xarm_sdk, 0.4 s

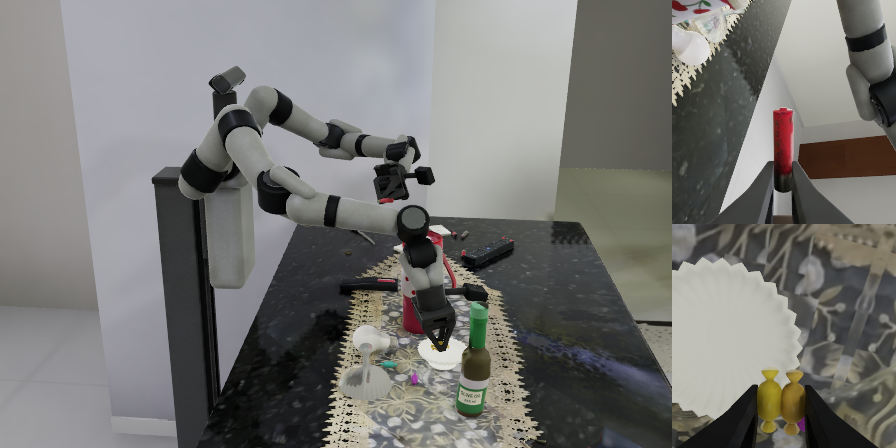R 518 -452 74, 21 4 -98, 24 -97 1, 24. L 383 -89 258, -24 -95 -22, -32 -13 94, 9. Camera 438 -1755 800, -9 93 -34, 100 10 0
right.set_servo_cartesian([517.8, -451.5, 74.4, 179.4, -12.4, 13.9])
right.set_gripper_position(228)
left.set_servo_cartesian([383.2, -88.7, 258.0, 103.2, -15.9, -17.8])
left.set_gripper_position(87)

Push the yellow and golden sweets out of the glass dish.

right.set_servo_cartesian([494.5, -528.9, 44.3, 176.8, -13.7, 22.1])
right.set_gripper_position(192)
left.set_servo_cartesian([383.0, -88.7, 258.2, 103.1, -15.9, -17.9])
left.set_gripper_position(44)
